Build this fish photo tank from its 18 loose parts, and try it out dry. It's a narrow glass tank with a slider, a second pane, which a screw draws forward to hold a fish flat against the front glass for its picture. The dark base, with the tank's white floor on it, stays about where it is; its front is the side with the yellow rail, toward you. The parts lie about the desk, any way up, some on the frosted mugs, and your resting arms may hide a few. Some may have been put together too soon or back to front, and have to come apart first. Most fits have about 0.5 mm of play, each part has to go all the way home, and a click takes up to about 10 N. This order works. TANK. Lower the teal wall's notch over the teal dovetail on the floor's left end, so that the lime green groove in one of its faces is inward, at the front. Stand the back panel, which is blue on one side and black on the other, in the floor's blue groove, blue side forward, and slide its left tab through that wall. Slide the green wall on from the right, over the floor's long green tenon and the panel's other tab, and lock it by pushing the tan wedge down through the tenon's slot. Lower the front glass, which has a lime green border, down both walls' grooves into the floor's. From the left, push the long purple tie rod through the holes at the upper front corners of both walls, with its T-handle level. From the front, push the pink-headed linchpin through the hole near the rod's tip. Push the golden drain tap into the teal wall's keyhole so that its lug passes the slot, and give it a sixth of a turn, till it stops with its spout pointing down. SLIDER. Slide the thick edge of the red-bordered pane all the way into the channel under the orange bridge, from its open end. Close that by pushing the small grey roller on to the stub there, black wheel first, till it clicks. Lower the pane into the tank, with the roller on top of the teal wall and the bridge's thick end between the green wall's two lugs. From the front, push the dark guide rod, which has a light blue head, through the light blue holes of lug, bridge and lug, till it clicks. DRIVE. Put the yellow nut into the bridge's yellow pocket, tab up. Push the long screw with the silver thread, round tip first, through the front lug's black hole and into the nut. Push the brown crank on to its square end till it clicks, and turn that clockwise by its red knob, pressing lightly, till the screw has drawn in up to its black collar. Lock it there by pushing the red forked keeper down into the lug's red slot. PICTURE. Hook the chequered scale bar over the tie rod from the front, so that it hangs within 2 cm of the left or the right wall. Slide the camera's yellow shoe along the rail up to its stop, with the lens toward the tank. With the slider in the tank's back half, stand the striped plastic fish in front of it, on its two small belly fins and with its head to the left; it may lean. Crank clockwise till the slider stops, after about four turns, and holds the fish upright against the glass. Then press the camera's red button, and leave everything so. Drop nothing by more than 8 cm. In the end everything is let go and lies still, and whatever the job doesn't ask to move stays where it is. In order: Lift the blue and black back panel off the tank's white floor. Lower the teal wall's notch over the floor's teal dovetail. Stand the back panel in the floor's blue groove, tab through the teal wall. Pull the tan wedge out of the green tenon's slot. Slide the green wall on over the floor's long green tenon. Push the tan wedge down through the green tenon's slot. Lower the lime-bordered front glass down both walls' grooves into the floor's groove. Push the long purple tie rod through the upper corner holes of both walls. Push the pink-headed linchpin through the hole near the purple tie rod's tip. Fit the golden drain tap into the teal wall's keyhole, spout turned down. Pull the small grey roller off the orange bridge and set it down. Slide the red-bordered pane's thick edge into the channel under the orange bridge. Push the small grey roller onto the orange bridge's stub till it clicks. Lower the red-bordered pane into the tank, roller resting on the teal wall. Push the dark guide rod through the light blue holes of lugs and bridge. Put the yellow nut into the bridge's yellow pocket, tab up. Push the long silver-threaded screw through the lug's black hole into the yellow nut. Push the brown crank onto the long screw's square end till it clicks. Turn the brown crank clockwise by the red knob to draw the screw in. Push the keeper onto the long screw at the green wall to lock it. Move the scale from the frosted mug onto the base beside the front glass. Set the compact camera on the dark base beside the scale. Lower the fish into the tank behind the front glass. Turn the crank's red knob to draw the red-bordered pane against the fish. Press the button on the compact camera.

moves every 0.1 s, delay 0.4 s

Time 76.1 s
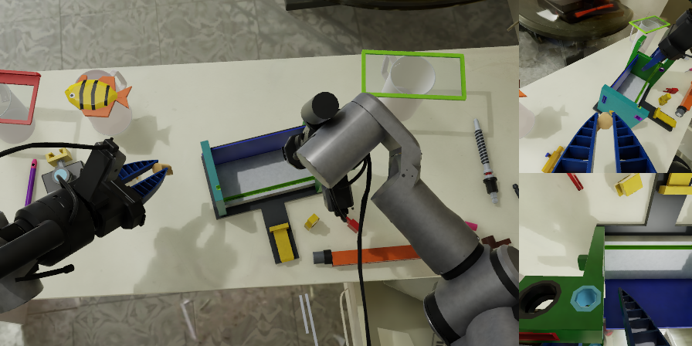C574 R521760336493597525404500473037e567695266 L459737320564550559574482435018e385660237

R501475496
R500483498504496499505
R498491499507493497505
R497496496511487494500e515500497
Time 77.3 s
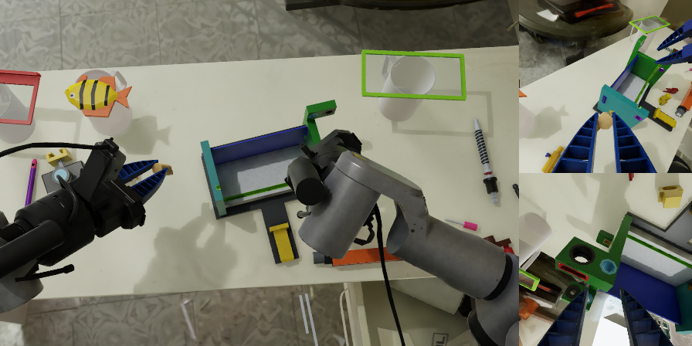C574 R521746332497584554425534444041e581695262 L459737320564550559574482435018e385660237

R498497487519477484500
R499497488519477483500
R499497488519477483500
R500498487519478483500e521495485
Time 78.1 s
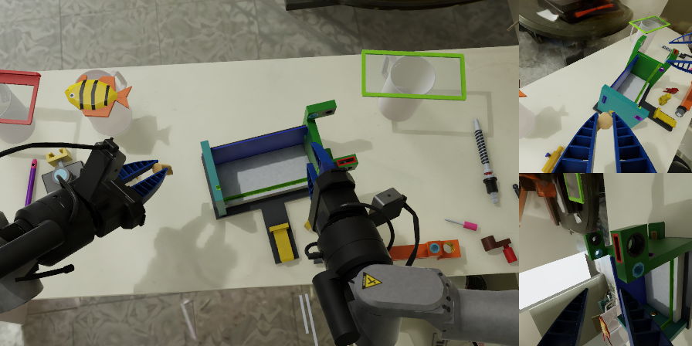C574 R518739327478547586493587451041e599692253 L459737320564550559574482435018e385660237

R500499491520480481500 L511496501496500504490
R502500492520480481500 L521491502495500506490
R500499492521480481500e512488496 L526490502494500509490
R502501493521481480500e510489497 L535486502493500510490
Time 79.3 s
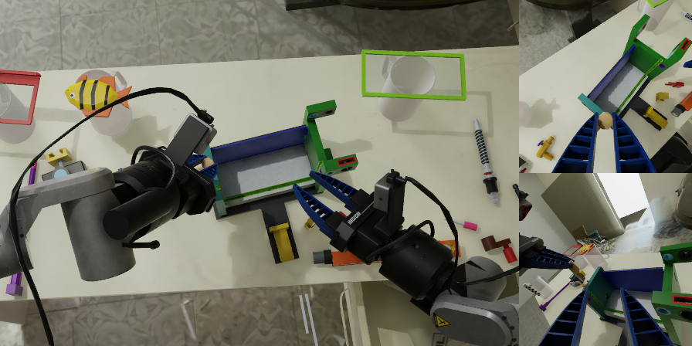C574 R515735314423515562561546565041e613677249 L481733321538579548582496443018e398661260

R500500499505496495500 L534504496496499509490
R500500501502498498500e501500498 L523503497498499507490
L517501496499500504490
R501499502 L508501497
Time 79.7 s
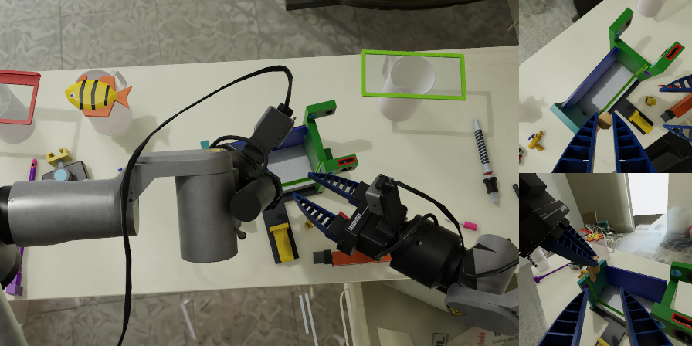C574 R514735312417518553556525579041e613672252 L498734319521588542584505447018e420665277

L506501497
L504501498
L504501497
L504501497
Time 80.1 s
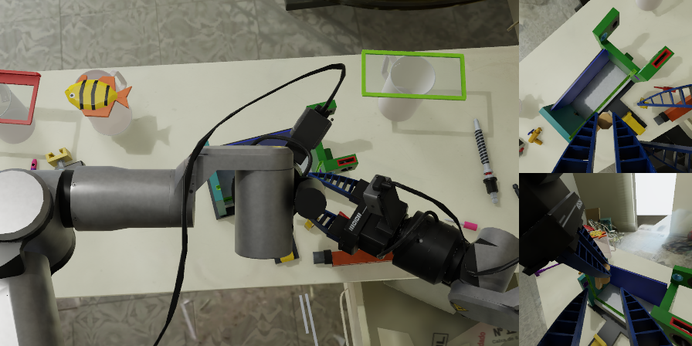C574 R514735312416520550553519582041e614672252 L507735318511591539585512448018e436665282

L504501497
L502500498
hold
hold
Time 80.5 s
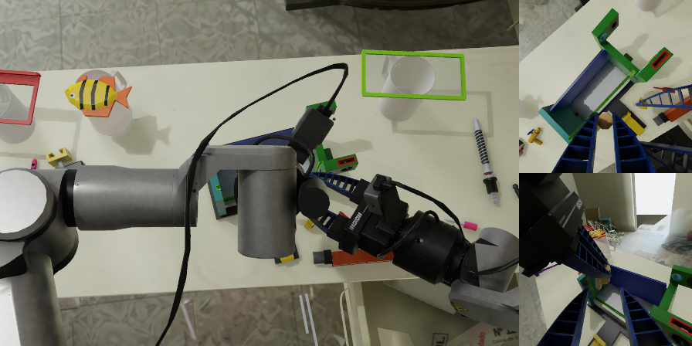C574 R514735312416520550553520582041e614672252 L507735318511591539585512448018e436665282

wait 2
R493502504
R486504508
R481504510
R481503510
R485501508
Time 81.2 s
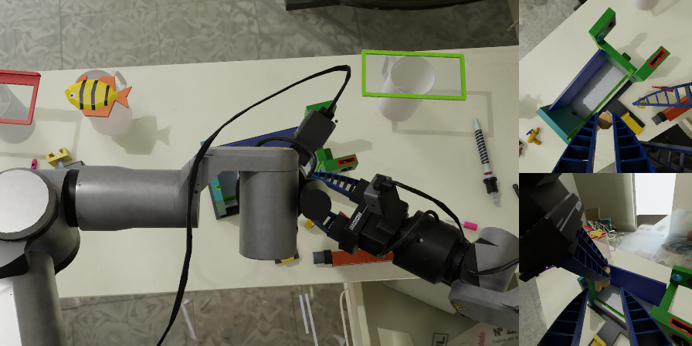C574 R514735312416520550553520582041e613672252 L508735318511591539584512448018e437665282

R490500506
R494500504
R496500503
R498500502501500501465
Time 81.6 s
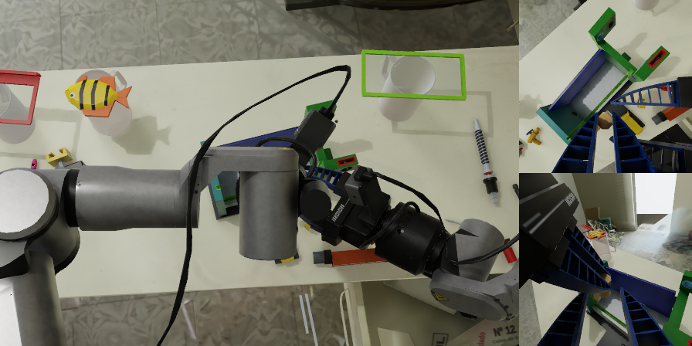C574 R508737316416520550554520582041e610675255 L508735318511591539584512448018e437665282

R499499501501500501465
R499500500500500500479
R500501500500500500489
R500501500500500500489
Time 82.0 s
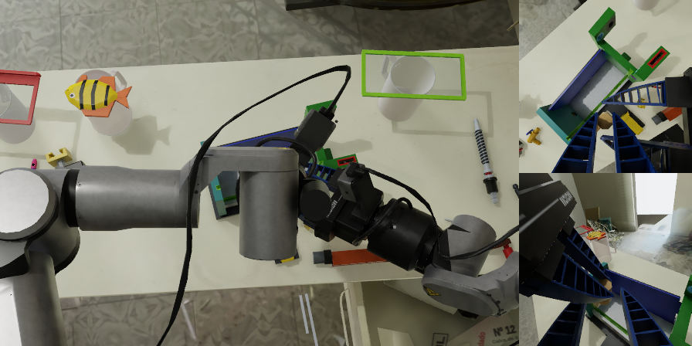C574 R506737317416519550553520582034e608677256 L508735318511591539584512448018e437665282

R500501500500500500489
L501500500500500500519
L501500500500500500519
L500500500500500500514
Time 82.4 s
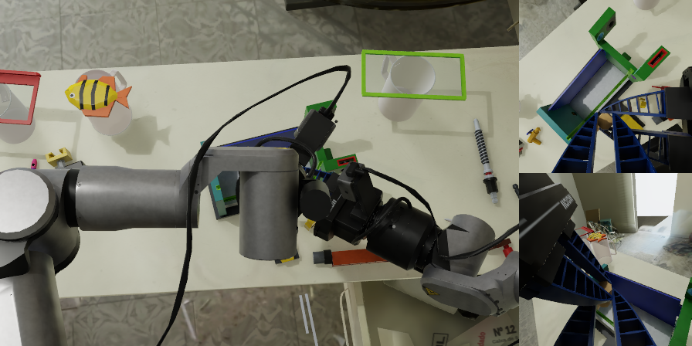C574 R505737317416519550553520582017e608677256 L508735318511592539584512448018e437665282

hold
hold
hold
hold
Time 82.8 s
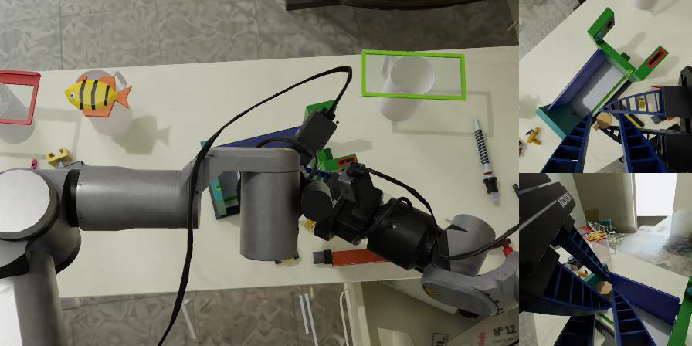C574 R506737318416519550553520582017e608677256 L508735318511592539584512448035e437665283

L499493498
L498485495
L497480494
L495479495
L496480495
L496480495
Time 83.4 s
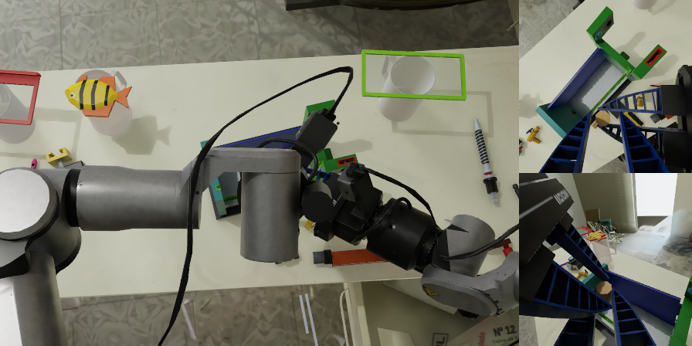C574 R506737317416519550553520582017e608677256 L508735317511592538584512447036e437665283

L497488498
L498495501
L497499502
L497499502
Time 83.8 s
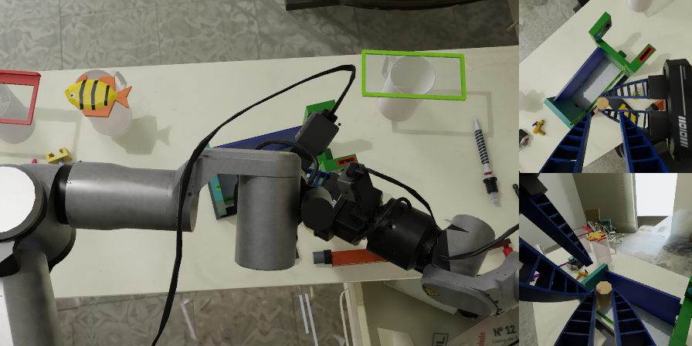C574 R506737317416519550553520582017e608677256 L507726313511592538584512447036e436661283

L497499502
L497499502
hold
hold
hold
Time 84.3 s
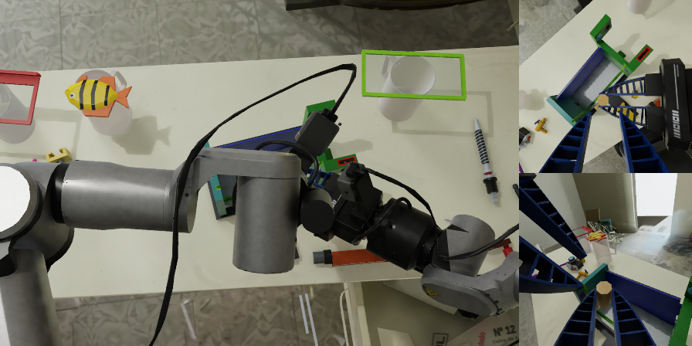C574 R506737317416519550553520582017e608677256 L507724313511592539584512447036e436659283

hold
R506499506501501499490
R511497511
R521495521503502499490
R528494527504502498490
R537497535504502496490
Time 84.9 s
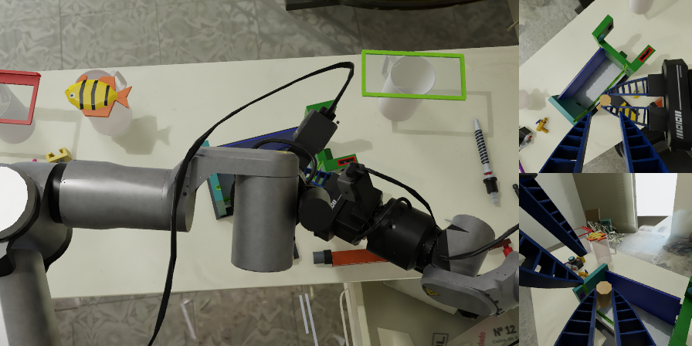C574 R506737318416519550553520582017e608677256 L507724313511592539584512448036e435659283

R542498540505502495490
R546508539505502493490
R547517536503501492490
R538532524502501491490
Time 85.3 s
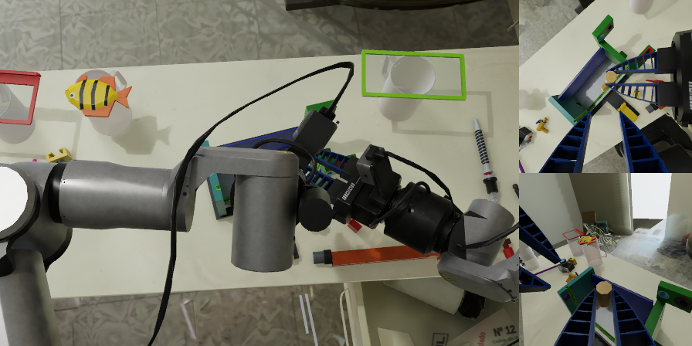C574 R515735326417518553555517582017e608673258 L507724313511592539584512448036e435659283

R529541514502500491490e488524500
R513544498501500493490e489529495
R505539495501502495490
R496532489
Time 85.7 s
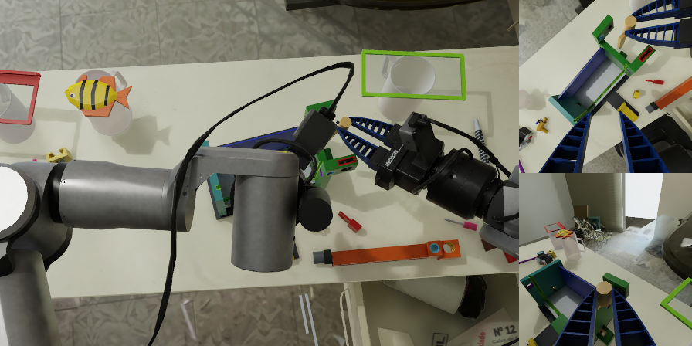C574 R533739340420523555558507581017e606671261 L507724313511592539584512448036e435659283

R495525490501500498490
R493514494
R492505497
R491501499
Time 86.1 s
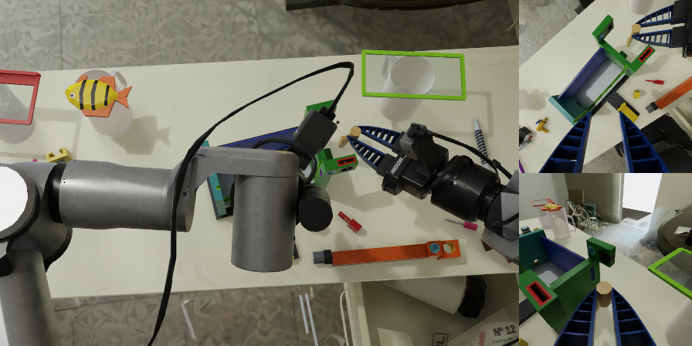C574 R538755340422529556558501581018e601680261 L507724313511592539584512448036e435659283

R489502499
R489502499
R489502499
R492502499
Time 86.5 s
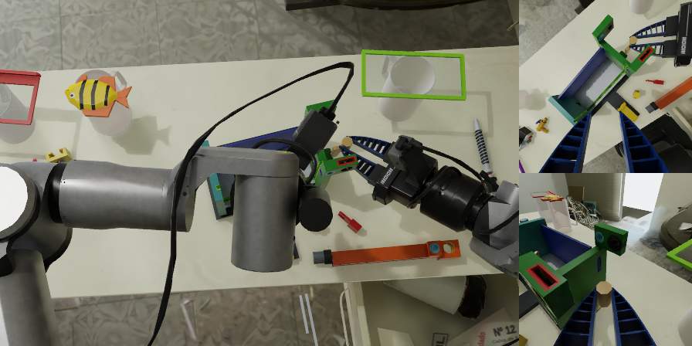C574 R535760338423530556558499581018e599683260 L507724313511592539584512448036e435659283

R494502498
R497501499
R498501499
hold
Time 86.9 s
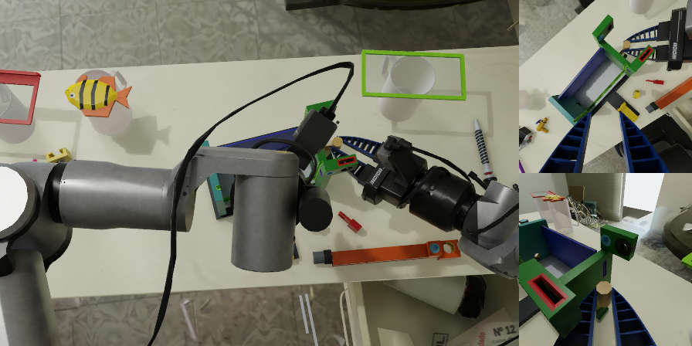C574 R530760338423530556558499581018e598684260 L507724313511592539584512448036e435659283

hold
hold
hold
R499503500
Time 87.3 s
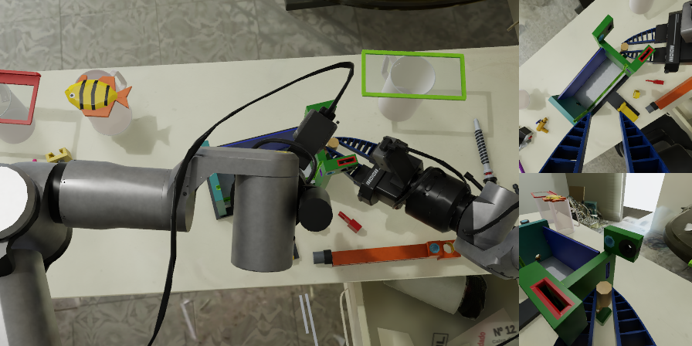C574 R529761338423530556558499581018e598685260 L507724313511592539584512448036e435659283

R499505500
R499505499
R500506499
R500504499
R501504498
R501504498
R502504498
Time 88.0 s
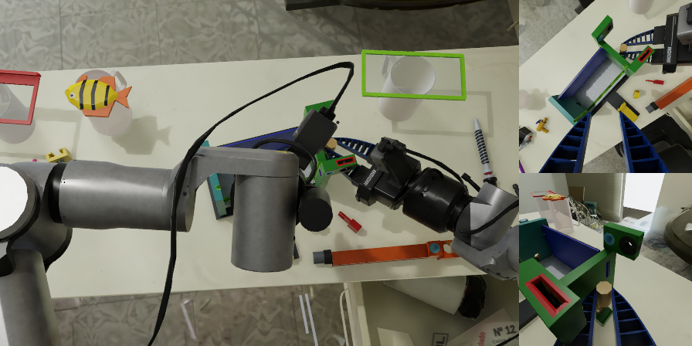C574 R529762338423529556558499581018e596686260 L507724313511592539584512448036e435659283

R501504498
R501504498
R501504498
R501504498
R501504498
R501504498
R501504498
R501504498
R501504498
R502502497
R502500496
R502498497499500500490
R502496498
R501498499
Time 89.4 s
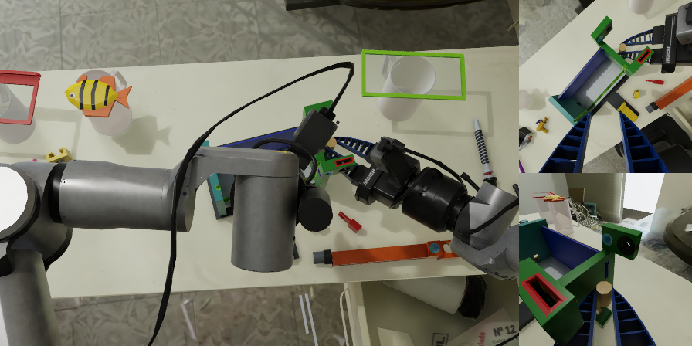C574 R528762338422529556559499581018e596686260 L507724313511592539584512448036e435659283

R501501501
R500503502
R500505501
R500504499
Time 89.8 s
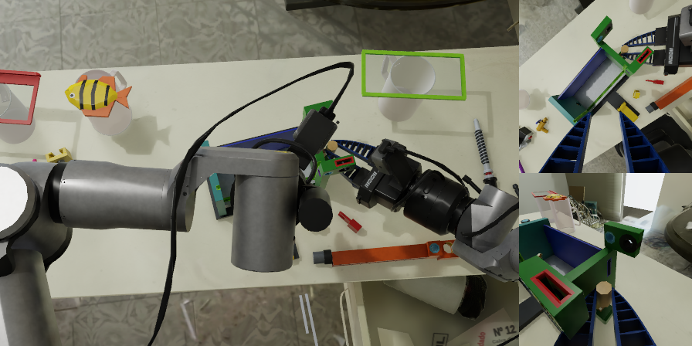C574 R529762337423530556558500581017e597685260 L507724313511592539584512448036e435659283

hold
hold
hold
R500505500
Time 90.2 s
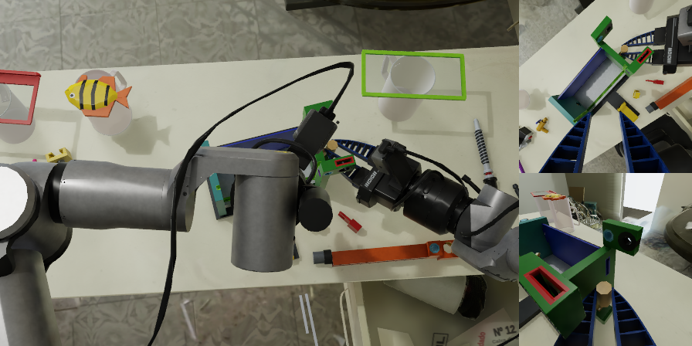C574 R529762338422529556559500581017e596687260 L507724313511592539584512448036e435659283

R499509500499500499490
R499511500
R499511499
R500512499498500497490
R501513498498500497490
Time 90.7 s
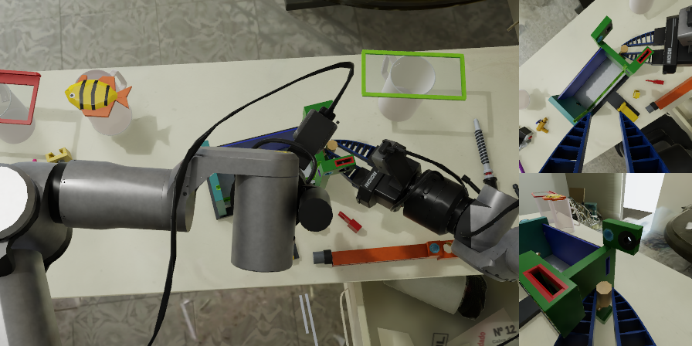C574 R529763338422529556558500581017e595687260 L507724313511592539584512448036e435659283

R501515498498500497490
R501516497498500497490
R501518496498500497490
R501517496498500497490
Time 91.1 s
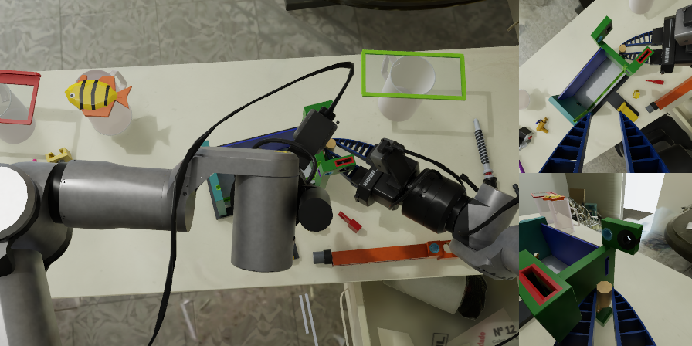C574 R528763338422528556558501581018e594688261 L506724313511592539584512448036e435659283

R502517495498500497490
R502517494497500497490
R502517494497500496490
R502517494498500496490
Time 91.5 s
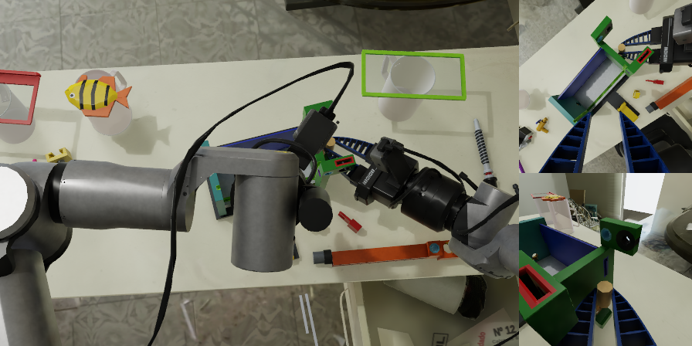C574 R528764339422527556558500581018e592689261 L506724313511592539584512448036e435659283

R502517494498500496490
R502517494497500496490
R502517494497500496490
R502517494497500496490
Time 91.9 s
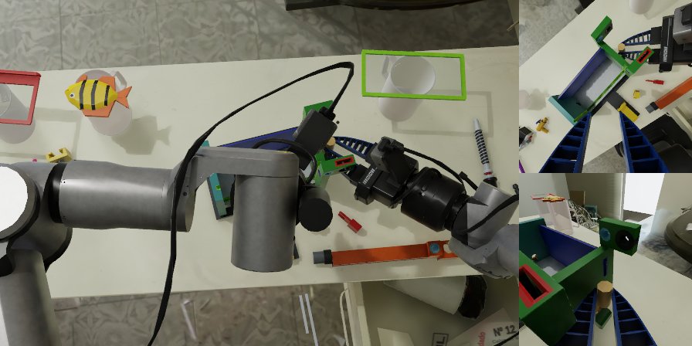C574 R528764339422527556558501581018e592690261 L506724313511592539584512448036e435659283

R502516494497500496490
R502517494498500496490
R502517494498500496490
R502516494497500496490
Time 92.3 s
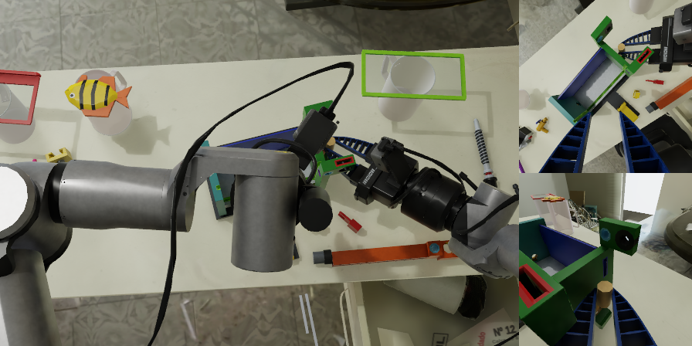C574 R528764339422527556558501581018e592690261 L506724313511592539584512448036e435659283

R502512494500500498490
R502508494502500500490
R501504494503500502490
R501501495504499503490
R500504496
R499505499
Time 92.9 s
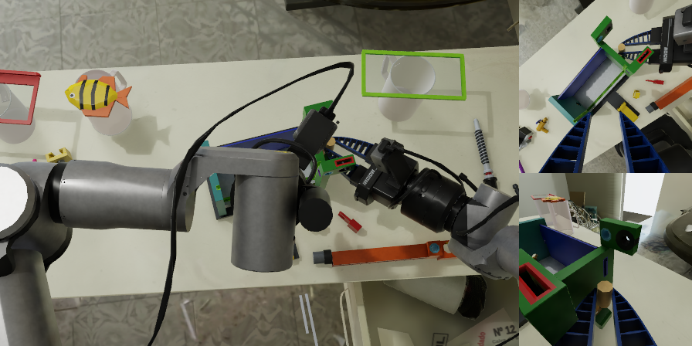C574 R528764339422525557558500581018e591691260 L506724313511592539584512448036e435659283

R499506499
R499506499
R499505499
R499504499
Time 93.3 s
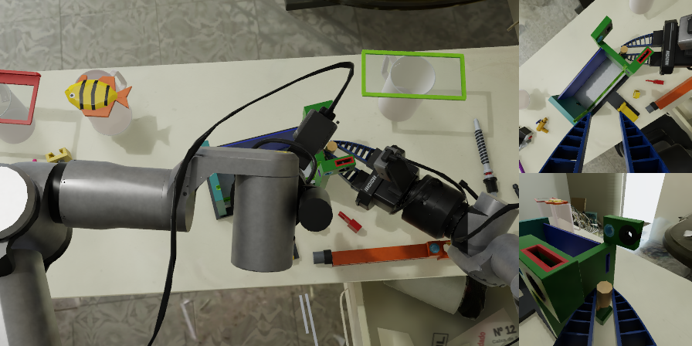C574 R529765338421521557558498581018e588695259 L506724313511592539584512448036e435659283

R498505498e497503498
R499506498e496504498
R499507498
R499507498
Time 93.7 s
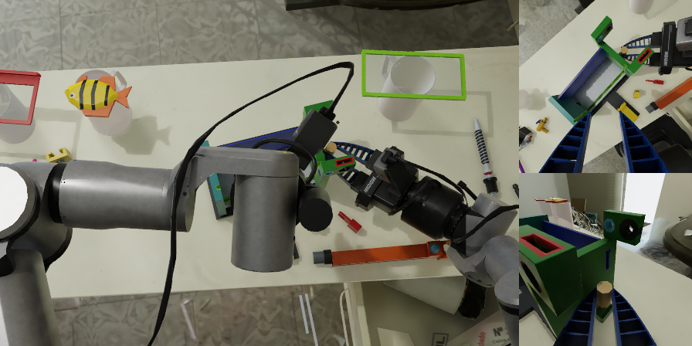C574 R529767338421520557558498581018e584698258 L506724313511592539584512448036e435659283

R499507498
R499507498e503499500
R499507498e505498500
R500507497e506498500
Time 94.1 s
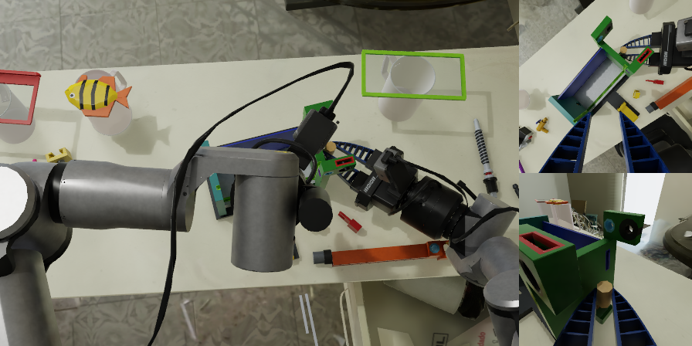C574 R529767338420519557558498581018e581699258 L506724313511592539584512448036e435659283

R500507497e506498500
R500506497e506498500
R500506498e506498500
R500506498
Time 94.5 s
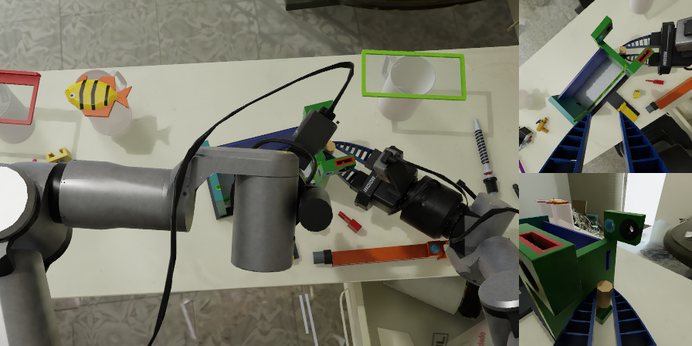C574 R528767338420519557558497582018e580700257 L506724313511592539584512448036e435659283

R500506497e504499500
R500506497e505498500
R500506497
R500506498
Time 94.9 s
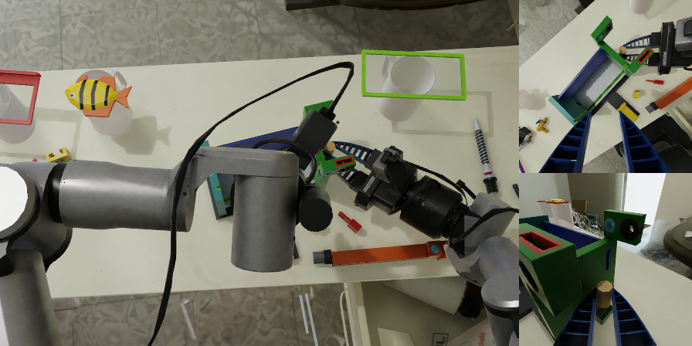C574 R528767338420519557558497582018e581700257 L506724313511592539584512448036e435659283

R500506498
R500506497e505498500
R500506497e505498500
R500506498
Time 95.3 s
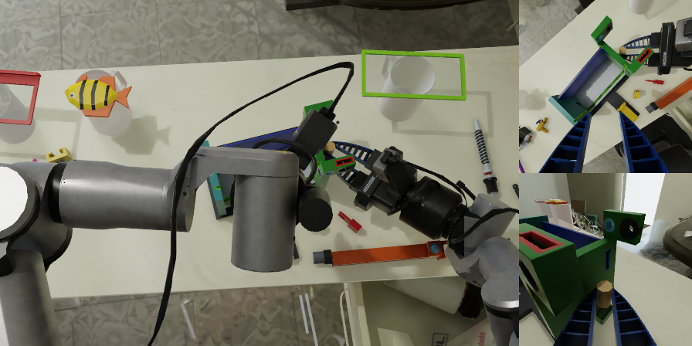C574 R528767338420519557558498581018e581700257 L506724313511592539584512448036e435659283

R500506498
R500506497e505498500
R500506497e506498500
R501506498e505498500
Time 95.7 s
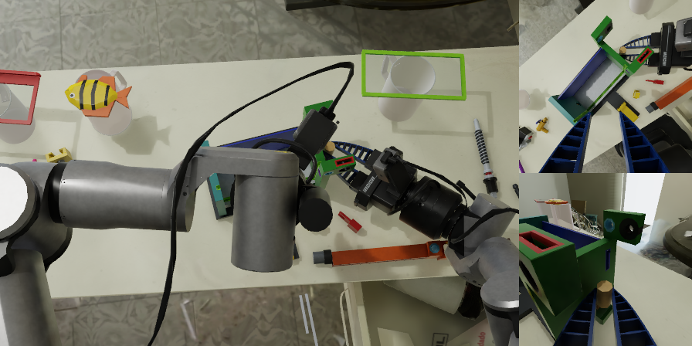C574 R528767338420519557558498581018e581700257 L506724313511592539584512448036e435659283

R500503499e504499500
R500500500500500500490e504499500
R500500500500501501514
R500500499500501500514
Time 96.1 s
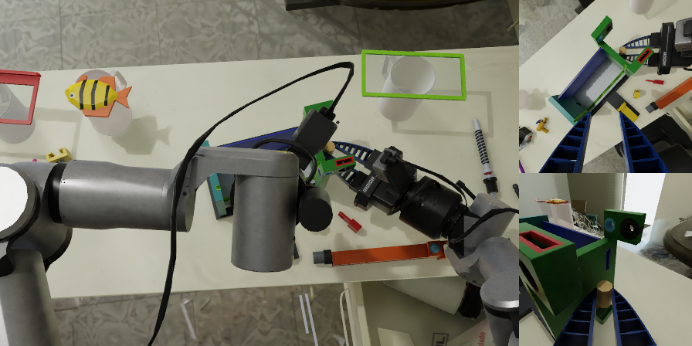C574 R528767338420519557558498582018e580700257 L506724313511592539584512448036e435659283

R500500500500500500510
R501496503e497500501
R500497502
R499496501
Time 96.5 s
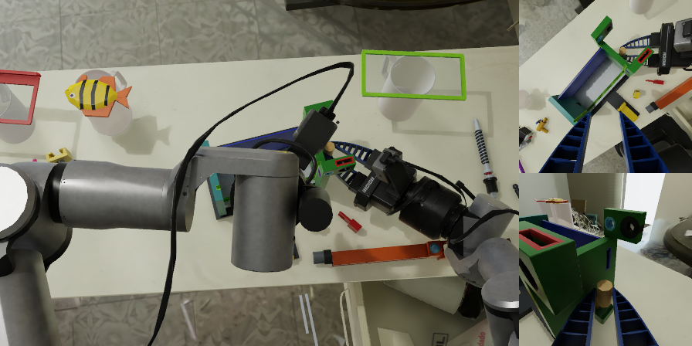C574 R528768338420520557558498581025e581700257 L506724313511592539584512448036e435659283

R509496497
R517494491
R522495488
R521495486
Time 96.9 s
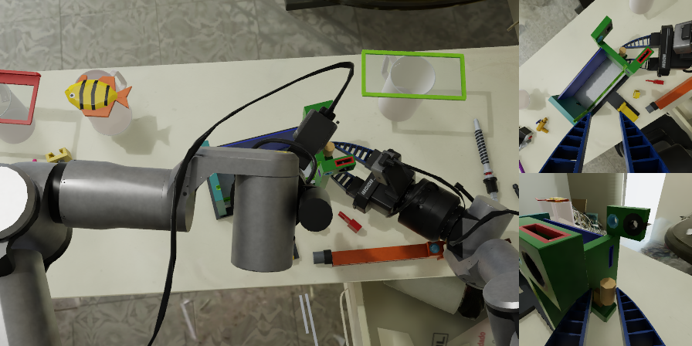C574 R528768337420520557558498582030e582700257 L506724313511592539584512448036e435659283

R516497494503502498481
R513498502506503495480
R514496506511504492489
R520494509514505489500
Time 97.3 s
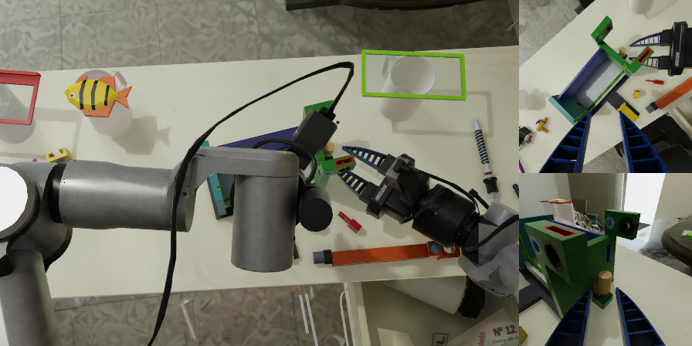C574 R534766334420520557558497582030e590696255 L506724313511592539584512448036e435659283

R524493511517507486500
R527491512520508483500
R527491511519508482500
R528491511518508482500
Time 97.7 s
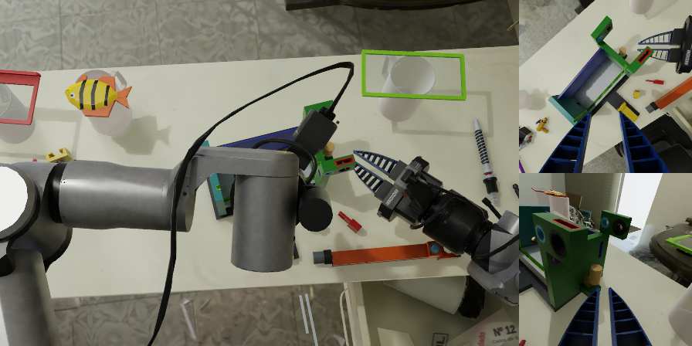C574 R540765335425520563560480578011e597694252 L506724313511592539584512448036e435659283

R527490511518509482500
R527490510518509482500
R526489509517509482500
R526489510517510481500
